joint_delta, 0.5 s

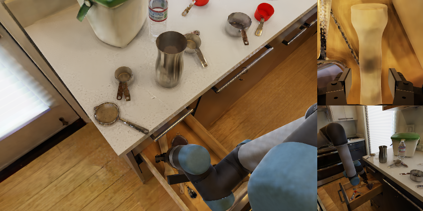R joints -182 -23 107 -193 -90 209, 607 118 -251, 32 0 -95, 49 86 16, 44. Camera 488 268 552, 35 -29 -89, -64 -77 0

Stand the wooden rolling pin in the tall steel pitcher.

R496520469513501494501
